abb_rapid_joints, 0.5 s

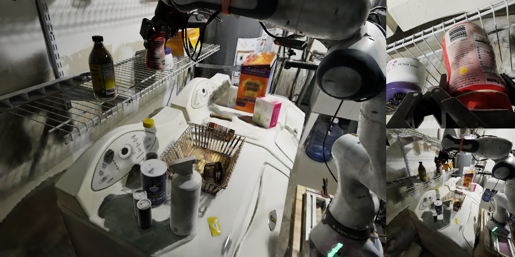R joints 39 20 -54 -71 12 115 13, 741 -60 450, 50 -17 -85, 38 93 4, 69. Camera 278 650 630, 33 -79 -53, -91 -42 6
MoveAbsJ [39.2,19.9,-53.7,-70.9,11.6,115.2,13.2], vmax, fine, tool0;
g_MoveTo 68.8;

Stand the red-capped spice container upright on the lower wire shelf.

MoveAbsJ [26.3,35.0,-47.4,-52.7,19.6,108.8,12.6], vmax, fine, tool0;
g_MoveTo 29.0;
